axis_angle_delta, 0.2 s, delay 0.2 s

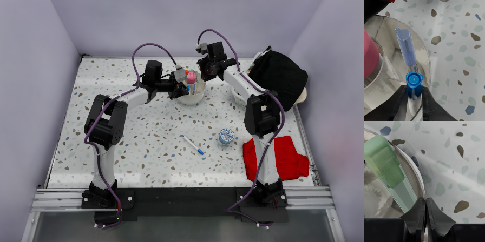R 549 -92 95, 60 31 -74, 46 -89 0, 3. L 447 -10 119, 21 -93 -30, -98 -21 -5, 12. Camera -149 42 945, 47 -3 -88, -1 -100 3

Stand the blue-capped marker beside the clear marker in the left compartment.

right position: 0.0 0.0 0.0; rotation: 0.21 -0.57 -0.80 0.1; gripper: 0.0
left position: 0.2 -0.1 0.3; rotation: -0.27 -0.95 0.14 0.4; gripper: 0.0
